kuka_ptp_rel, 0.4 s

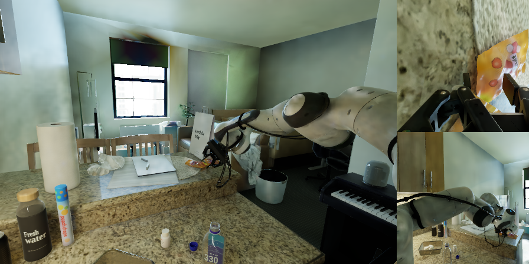R joints -27 72 31 -58 10 155 29, 889 -95 147, 57 35 -74, 64 38 67, 46. Camera -4 465 539, 85 -49 -19, -49 -87 3

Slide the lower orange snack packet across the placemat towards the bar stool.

PTP_REL {A1 2.18, A2 2.91, A3 -0.92, A4 6.35, A5 -0.21, A6 -2.74, A7 0.80}
GRIP(45.2)
